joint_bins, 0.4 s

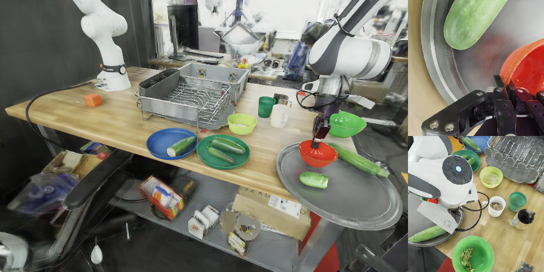R joints -4 31 -9 -124 22 139 -73, 482 -79 48, -22 21 -95, -64 71 30, 6. Camera 174 518 436, 74 -39 -55, -46 -89 2

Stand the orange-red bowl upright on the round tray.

127 128 129 128 128 129 128 88
